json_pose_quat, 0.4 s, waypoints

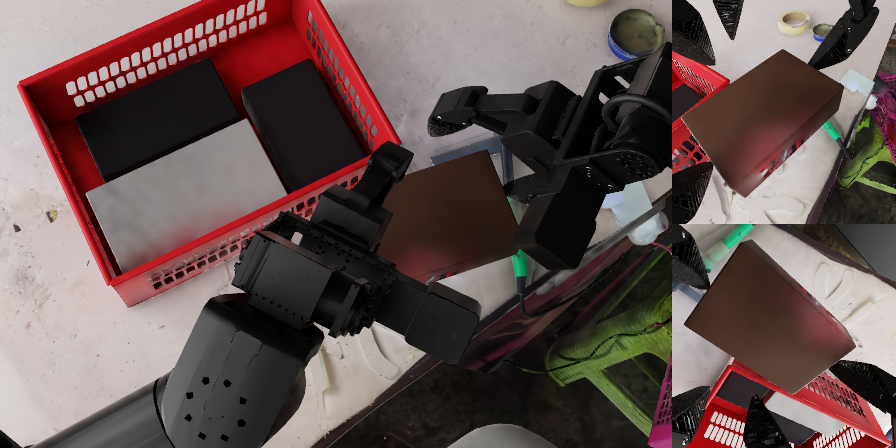R 440 -200 170, 31 38 -87, 65 58 49, 92. L 420 -106 171, 37 -42 -83, -56 61 -56, 92. Camera 155 30 1063, 28 -10 -95, -33 -94 0
{"right": {"position": [0.440, -0.200, 0.170], "rotation": [0.069, 0.385, 0.887, 0.247], "gripper": 0.092}, "left": {"position": [0.420, -0.106, 0.171], "rotation": [0.099, -0.344, 0.893, -0.273], "gripper": 0.092}}

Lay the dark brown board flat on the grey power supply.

{"right": {"position": [0.470, -0.149, 0.202], "rotation": [0.065, 0.361, 0.893, 0.262]}, "left": {"position": [0.449, -0.074, 0.206], "rotation": [0.106, -0.353, 0.886, -0.283]}}
